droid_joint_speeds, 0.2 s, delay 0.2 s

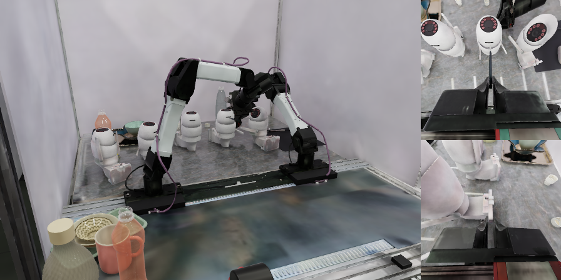R joints 3 145 115 -67 -72 -97, 456 -130 54, -8 95 -32, 100 9 0, 10. L joints -78 110 99 -56 -52 -61, 201 -88 195, 82 -7 -57, -10 -99 -2, 7. Camera -951 423 584, 88 -30 -37, -32 -95 0

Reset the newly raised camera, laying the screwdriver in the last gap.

[0.00, 0.00, 0.00, 0.00, 0.00, 0.00, 1.00, 0.01, 0.00, -0.01, 0.01, 0.00, 0.01, 1.00]
